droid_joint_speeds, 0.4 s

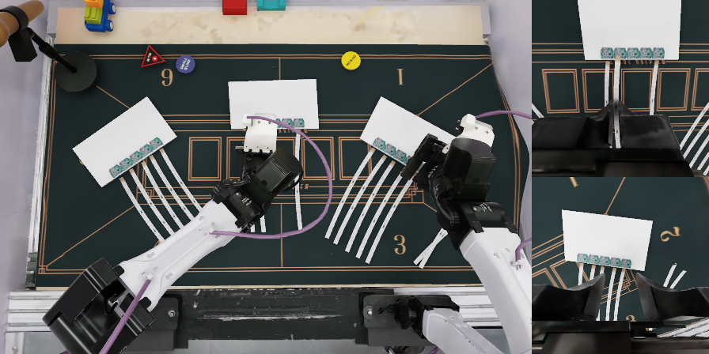R joints -3 79 41 -14 13 18, 321 -347 75, 58 -26 -77, -43 -90 -1, 65. L joints -48 109 68 -15 -29 -39, 340 24 53, 65 -3 -76, -1 -100 3, 8. Camera 209 17 813, 12 -1 -99, -1 -100 1

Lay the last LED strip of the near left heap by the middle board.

[-0.40, -0.22, -0.16, -0.04, -0.13, -0.16, 0.30, -0.02, 0.11, 0.00, 0.10, 0.00, 0.02, 0.99]
